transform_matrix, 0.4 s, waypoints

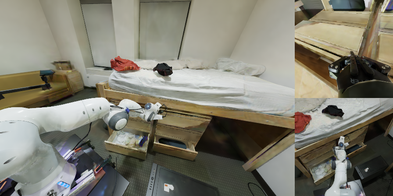R 884 -209 -456, 74 -18 -65, -14 91 -40, 0. Camera 54 -431 201, 78 40 -48, 48 -87 6
matrix: -0.664 -0.138 0.735 0.884 -0.383 0.907 -0.176 -0.209 -0.642 -0.399 -0.655 -0.456; gripper: 0.000

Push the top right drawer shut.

matrix: -0.638 -0.150 0.756 0.890 -0.412 0.895 -0.170 -0.198 -0.651 -0.420 -0.633 -0.455
